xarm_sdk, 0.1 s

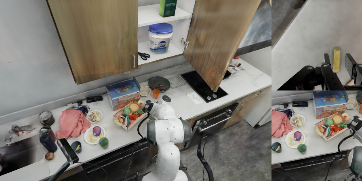R 520 -183 63, 20 18 -96, 71 65 27, 29. Camera -202 247 1251, 66 -26 -70, -36 -93 0
arm.set_servo_cartesian([519.7, -183.5, 63.1, 164.6, 0.1, 132.6])
arm.set_gripper_position(282)

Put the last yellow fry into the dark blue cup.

arm.set_servo_cartesian([536.5, -184.0, 51.9, 164.0, 0.2, 133.0])
arm.set_gripper_position(285)
